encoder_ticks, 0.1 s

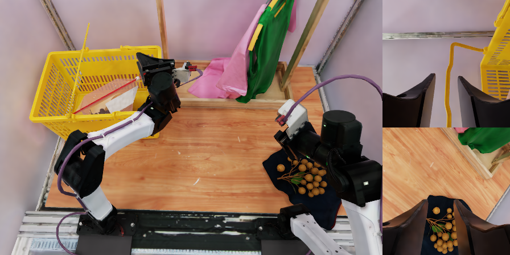R joints 15 44 76 -64 -13 -32, 188 -234 333, 73 43 -52, 65 -68 34, 35. L joints -37 97 69 37 -58 103, 442 183 354, 92 38 7, 3 11 -99, 33. Camera -167 0 971, 51 3 -86, 3 -100 -1
2215,2551,2910,1323,1898,1682,35,1629,3152,2833,2467,1383,3218,33

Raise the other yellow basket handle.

2215,2551,2910,1323,1898,1682,36,1575,3239,2930,2381,1325,3138,32
